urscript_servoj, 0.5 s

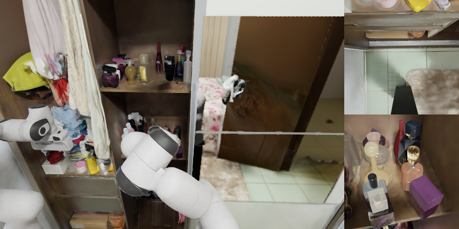R joints -69 -37 103 -142 51 177 51, 514 -175 241, 66 -12 -74, -17 -98 1, 43. L joints 0 -38 1 -159 1 120 46, 325 391 301, -2 0 -100, -1 -100 0, 78. Camera -440 -254 1005, 86 3 -51, 4 -100 0
servoj([-1.2055, -0.6506, 1.8030, -2.4702, 0.8928, 3.0945, 0.8815]) # right
rq_move(113) # right
servoj([0.0064, -0.6700, 0.0129, -2.7809, 0.0136, 2.0935, 0.8050]) # left
rq_move(0) # left

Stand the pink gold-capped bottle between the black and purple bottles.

halt
